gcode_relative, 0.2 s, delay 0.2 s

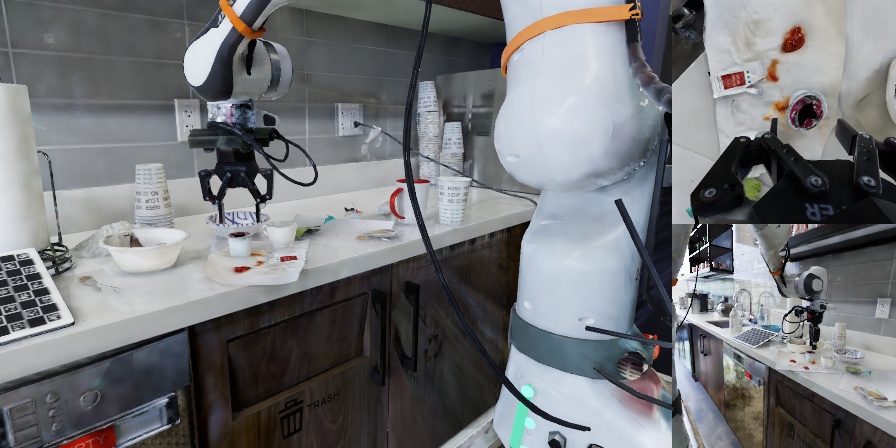R 604 50 76, 0 -2 -100, 64 77 -2, 66. Camera -182 486 270, 74 -64 -23, -66 -75 0

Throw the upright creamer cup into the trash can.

G91 G1 X-0.9 Y0.2 Z-9.4 A-0.3 B0.1 C-7.6 S65.8
